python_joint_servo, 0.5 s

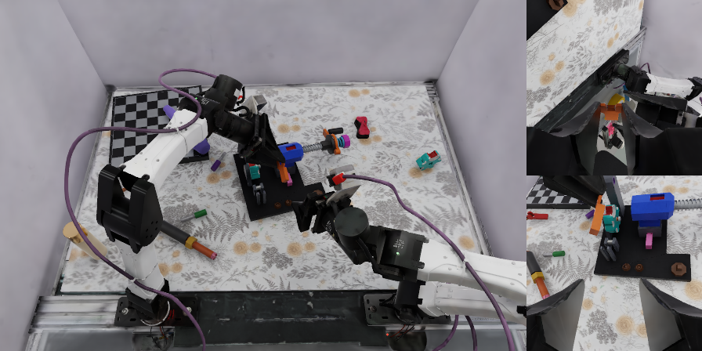R joints 68 50 34 -3 38 28, 197 -61 219, 85 45 -25, 39 -88 -25, 57. L joints -26 106 96 -51 48 -38, 303 3 233, -3 -81 -59, 0 -59 81, 24. Camera -181 24 963, 51 2 -86, 0 -100 -2
right.servo_j([1.186, 0.875, 0.590, -0.046, 0.672, 0.489])
right.gripper.move(0.057)
left.servo_j([-0.453, 1.856, 1.677, -0.892, 0.837, -0.663])
left.gripper.move(0.024)

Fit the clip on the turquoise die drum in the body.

right.servo_j([1.328, 1.026, 0.513, 0.378, 0.998, 0.723])
right.gripper.move(0.056)
left.servo_j([-0.451, 1.851, 1.680, -0.892, 0.840, -0.663])
left.gripper.move(0.011)
